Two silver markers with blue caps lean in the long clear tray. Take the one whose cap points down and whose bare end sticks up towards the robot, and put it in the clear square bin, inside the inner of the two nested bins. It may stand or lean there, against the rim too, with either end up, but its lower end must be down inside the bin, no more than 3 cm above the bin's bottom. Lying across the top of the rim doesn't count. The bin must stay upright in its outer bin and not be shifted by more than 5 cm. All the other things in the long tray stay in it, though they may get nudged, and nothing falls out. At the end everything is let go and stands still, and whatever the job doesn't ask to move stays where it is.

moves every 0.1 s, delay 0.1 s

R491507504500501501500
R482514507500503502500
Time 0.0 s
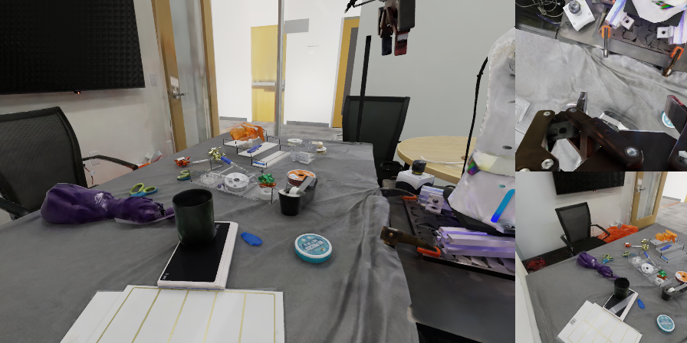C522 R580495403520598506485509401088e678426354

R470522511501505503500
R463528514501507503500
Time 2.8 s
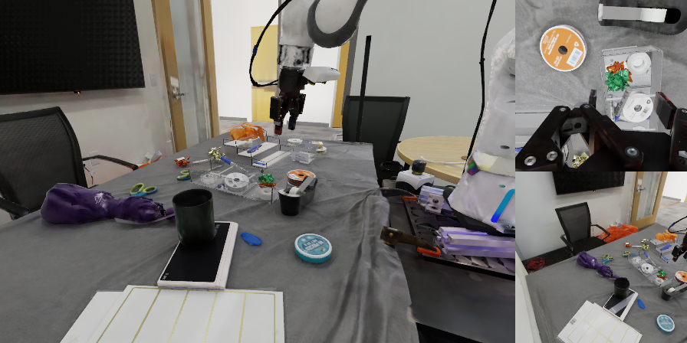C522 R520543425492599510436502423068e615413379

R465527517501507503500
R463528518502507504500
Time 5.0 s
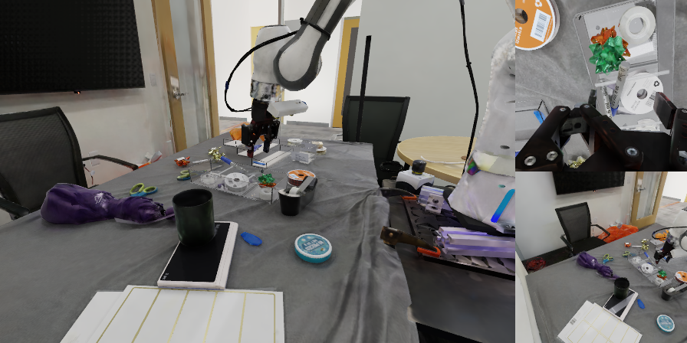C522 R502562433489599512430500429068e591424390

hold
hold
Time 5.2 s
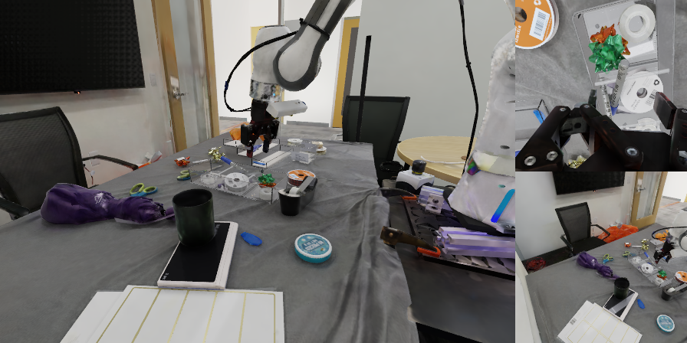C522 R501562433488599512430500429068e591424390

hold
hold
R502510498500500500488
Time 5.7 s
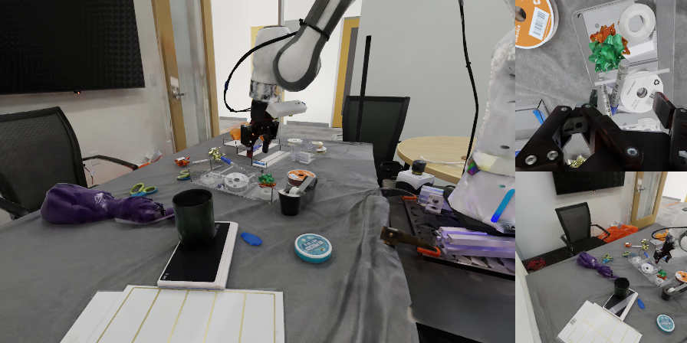C522 R501563433488599512430500429062e590425390

R504530495499500499483
R504527496499500499484
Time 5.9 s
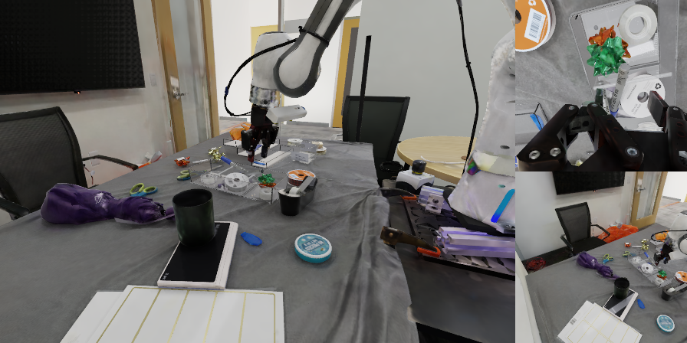C522 R501567433488599512430500429052e588426391

R503521497500500500493
R501512499
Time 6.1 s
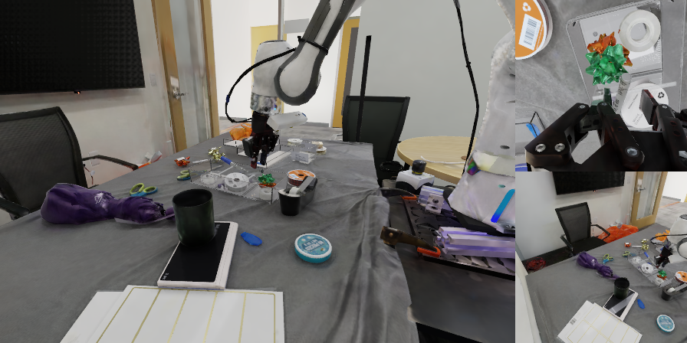C522 R502571432489599511430500429039e586428392

R501509500
R501508500
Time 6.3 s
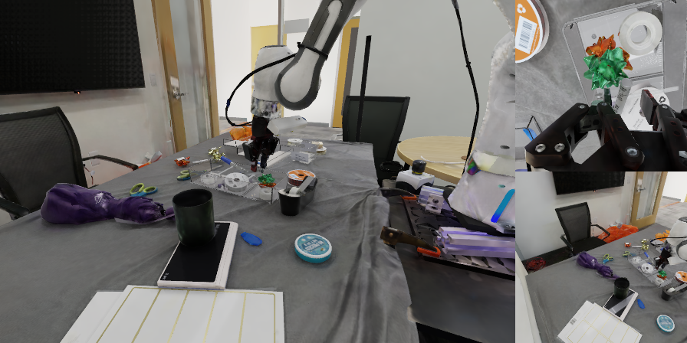C522 R502573432488599511430500429040e585429392

R501508500
R502509501
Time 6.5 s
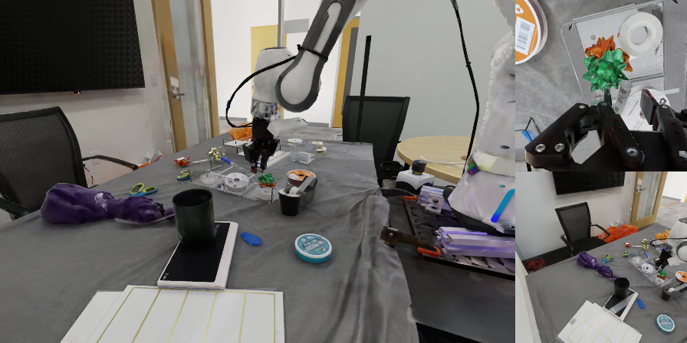C522 R502575431488599511430500429040e584430393

R502510501
R501509501
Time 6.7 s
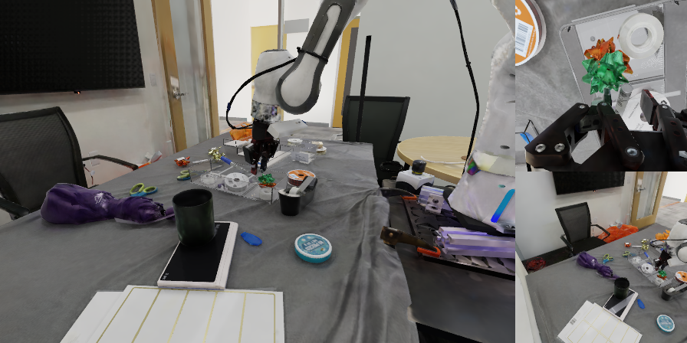C522 R502576431488599511430500429040e584430393

R501506502
R501503502
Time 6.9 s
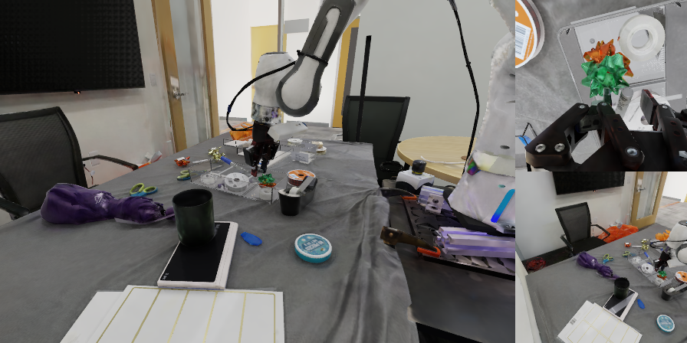C522 R502577431488599511430499429040e583431393

R500501503
R500499503
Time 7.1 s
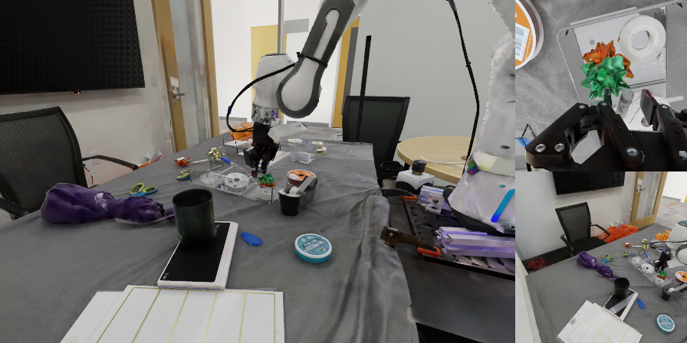C522 R502578431488599511430499429040e582431393

R500499502501500499461
R501499502501500499461
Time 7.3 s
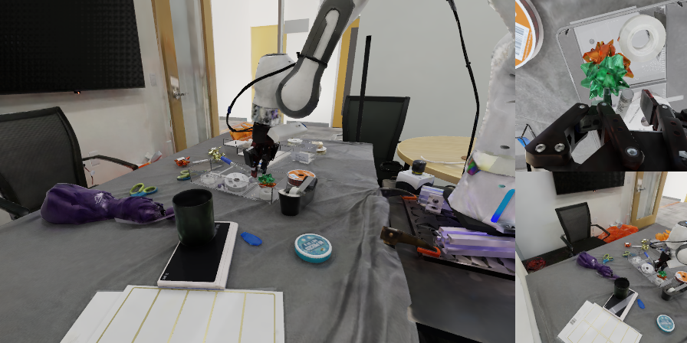C522 R502578431488599511430499429038e582431393

R501500501501500499463
R501500501500500499473
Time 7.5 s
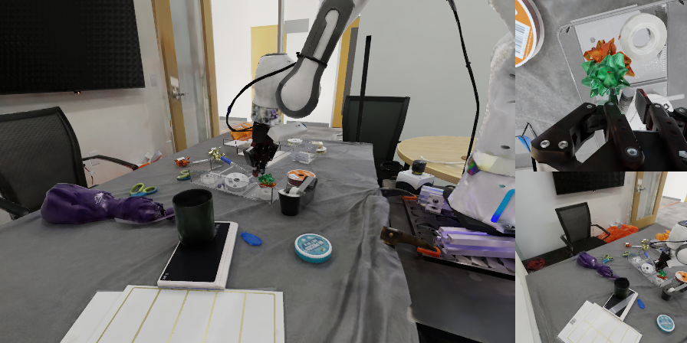C522 R502578432488599512430500429023e582431393

R501500500500500499482
R501500500500500499488
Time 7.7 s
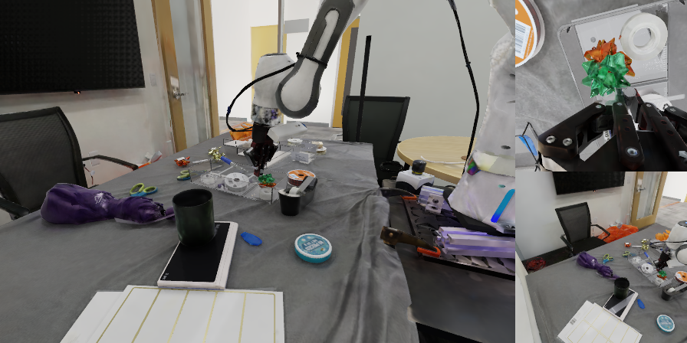C522 R502578432488599512430500429013e582431393

R501500500500500499488
R501500500500500499488
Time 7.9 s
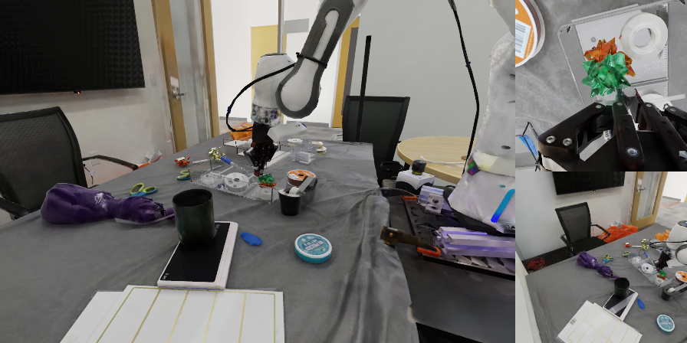C522 R502578432488599512430500429013e582431393

hold
hold
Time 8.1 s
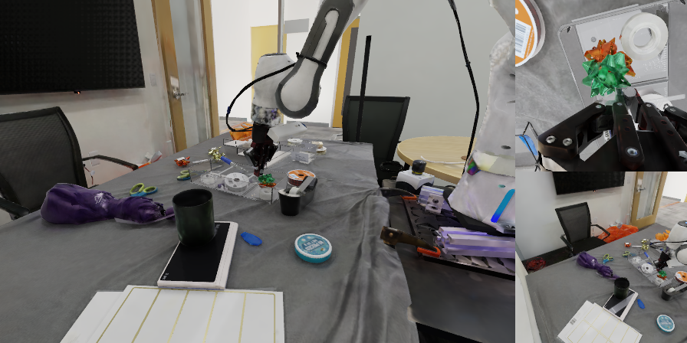C522 R502578432489599512430501429013e582431393

hold
hold
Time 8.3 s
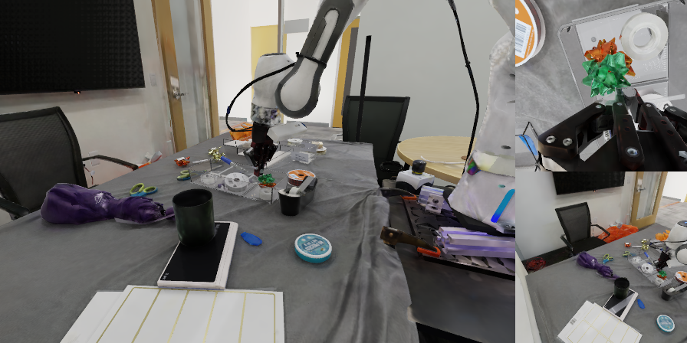C522 R502578432489599512430501429013e582431393

hold
hold
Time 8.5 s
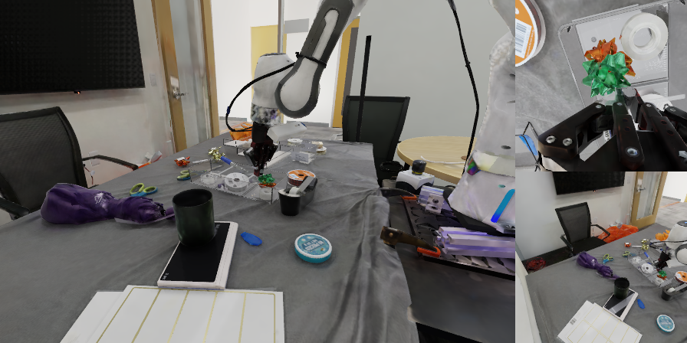C522 R502578432489599512430501429013e582431393

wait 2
R503495495
R505489490
R507483484
R510477479
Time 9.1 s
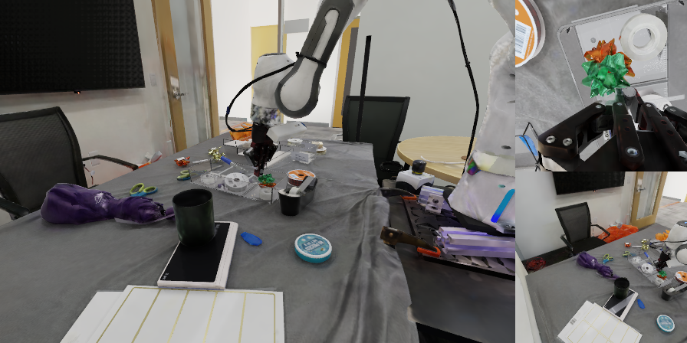C522 R502577431489599512430501429013e582431392

R511470477
R512465477
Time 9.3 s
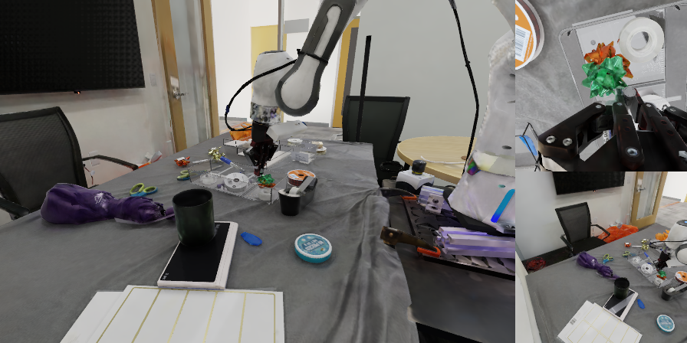C522 R502576429490599512429501429013e583430391

R514452480
R515442482
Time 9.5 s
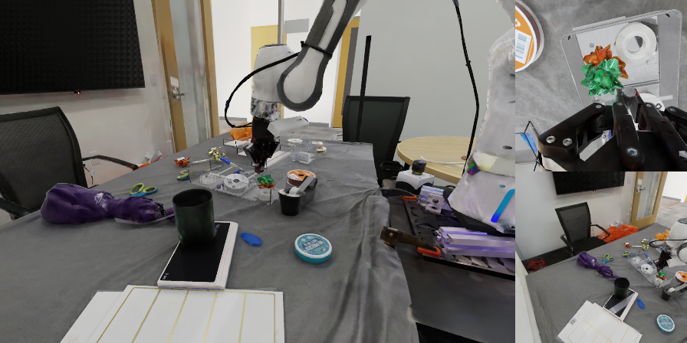C522 R503572426490599512429502429013e586427389

R521430492498500499490
R527423499495500498490
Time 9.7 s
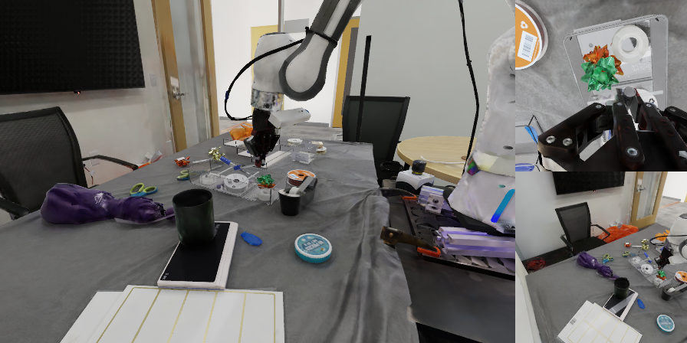C522 R504565425491599512429502429013e590424387

R535425512493500496490
R541431524491498495490
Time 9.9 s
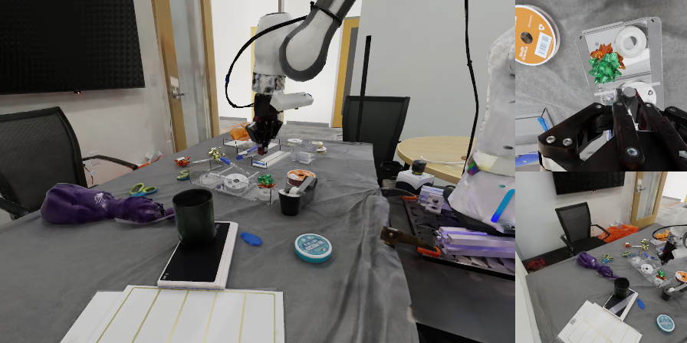C522 R506555426493599511428503430013e597419384

R542448530491497495490
R537463532491497496490
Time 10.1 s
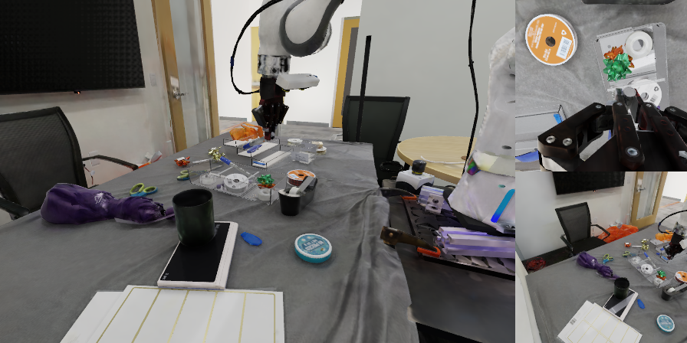C522 R512545430497600508428503431013e605416383

R532475532491497496490
R520485520493497498490
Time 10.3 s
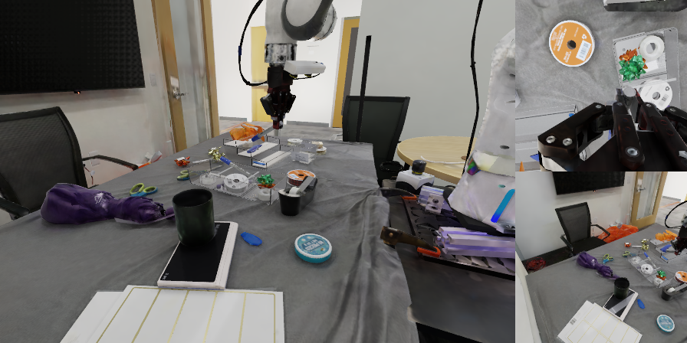C522 R519539436500600504428503431013e609415383

R518489521493497498490
R519490523492497497490
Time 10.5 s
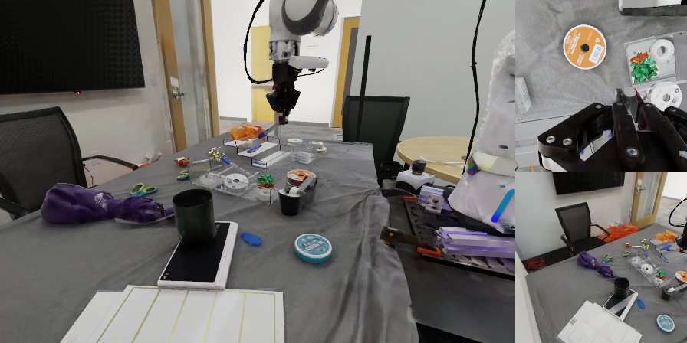C522 R523537441503600502428503431013e610415384

R522489530491497496490
R515491525493497498490
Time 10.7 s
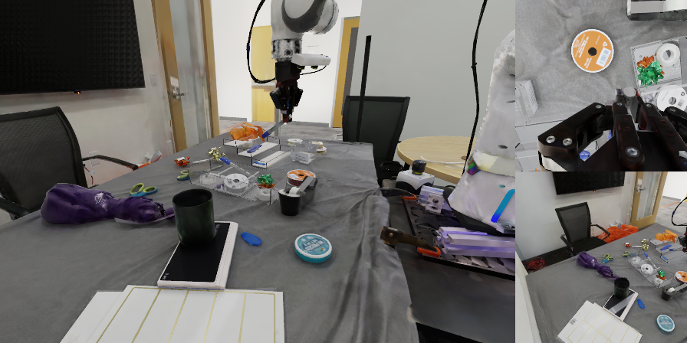C522 R527536444506600499428504431013e610415385

R515494528493497498490
R516497529492497498490
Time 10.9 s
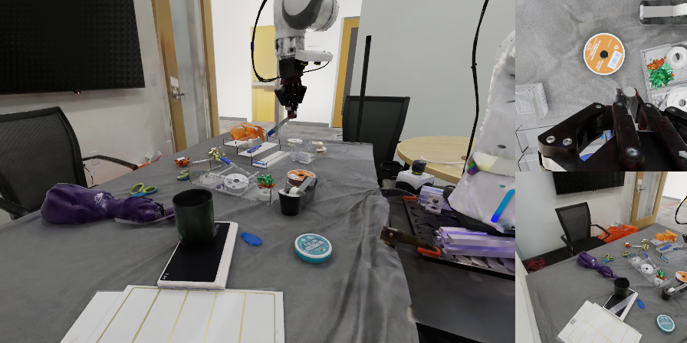C522 R531534449509600496428504431013e610415386

R519498533491497497490
R513499527492497498490
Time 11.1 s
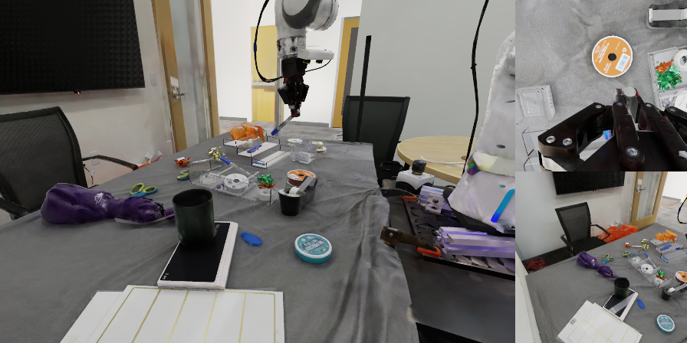C522 R534534453512599494428504431013e610415388

R513499529492497498490
R513500530492497498490
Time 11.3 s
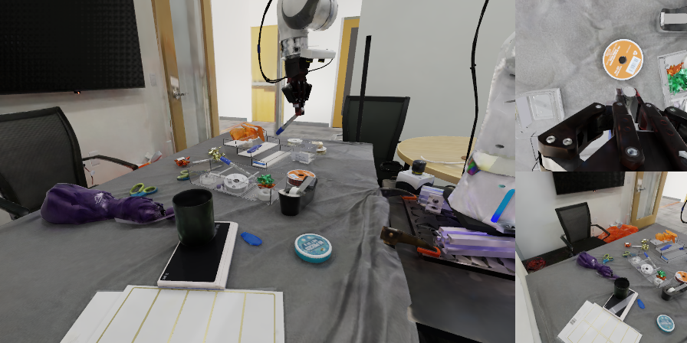C522 R538533458514599491428504431013e609416390

R517500534491498498490
R511500528493498499490
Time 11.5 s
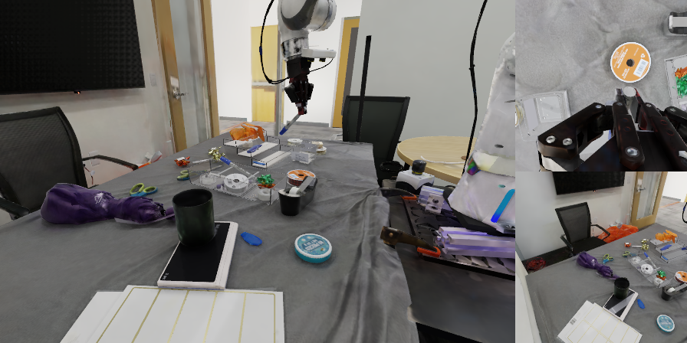C522 R541533462517598488428504430013e607417392

R512501530493498499490
R513502531493497499490
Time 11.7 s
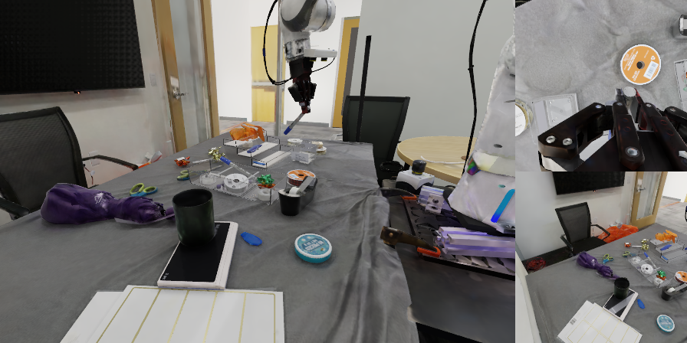C522 R545533467520597486428504431013e606419394

R515502533492497499490
R512502529493497500490
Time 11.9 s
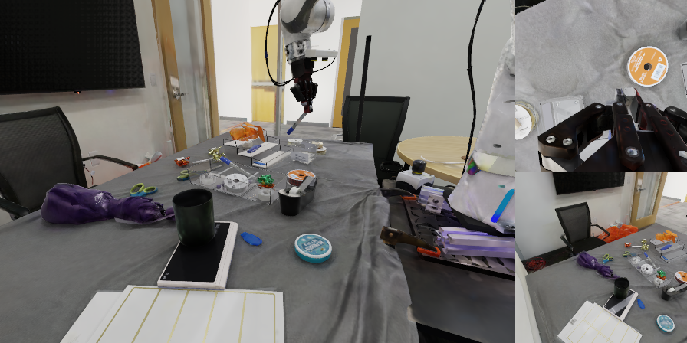C522 R548533470522596484428505431013e604420397

R509503527494497501490
R506503523495497502490
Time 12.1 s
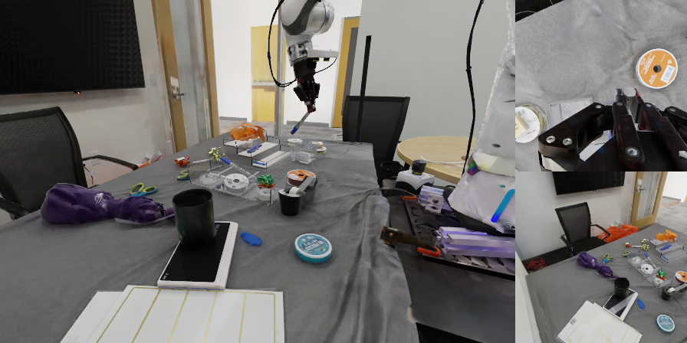C522 R552533475524595481428504430013e603422400

R504502520495497502490
R503501517496498502490
